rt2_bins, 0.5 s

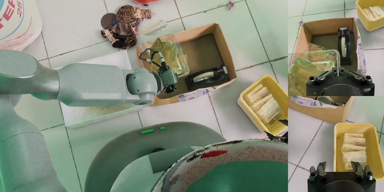R 142 -431 148, 46 19 -87, 49 -87 7, 64. L 376 -117 182, 25 -50 -83, -97 -17 -19, 2. Camera 116 50 1262, 19 -3 -98, -16 -99 0

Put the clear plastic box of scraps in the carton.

0 128 128 128 128 128 128 83 128 129 104 131 128 126 255
